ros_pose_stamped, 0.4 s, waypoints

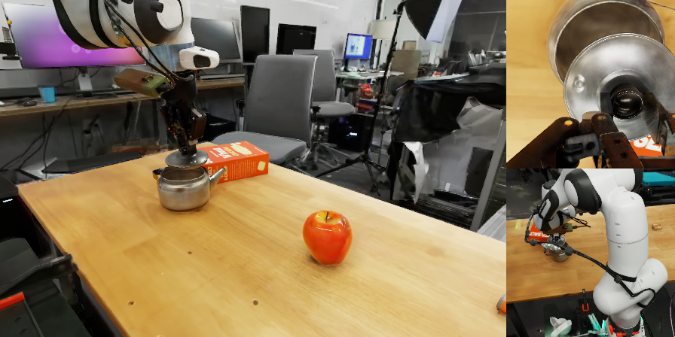R 507 237 126, 11 3 -99, -3 100 3, 25. Camera 140 -332 338, 66 66 -36, 71 -71 2
pose: {position: {x: 0.5073, y: 0.2370, z: 0.1257}, orientation: {x: -0.014, y: 0.998, z: 0.016, w: 0.057}}
gripper: {position: 0.0245}

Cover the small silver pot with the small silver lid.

pose: {position: {x: 0.5005, y: 0.2347, z: 0.1076}, orientation: {x: -0.014, y: 0.997, z: 0.020, w: 0.068}}
gripper: {position: 0.0000}
